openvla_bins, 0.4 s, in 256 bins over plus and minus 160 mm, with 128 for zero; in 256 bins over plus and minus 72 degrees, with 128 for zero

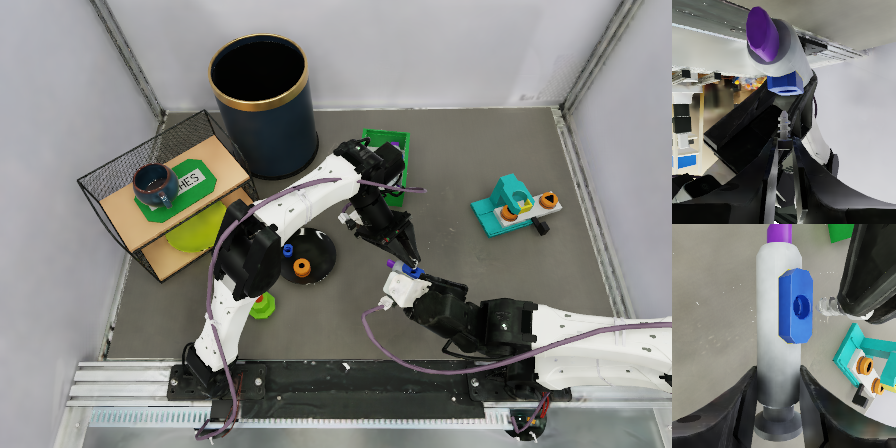R 193 126 883, -30 -34 89, 38 -90 -22, 32. L 143 68 853, 49 77 41, 73 -62 28, 13. Camera 965, -3 -48 -87

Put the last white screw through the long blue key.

128 128 128 128 128 128 0 131 129 133 121 128 129 0
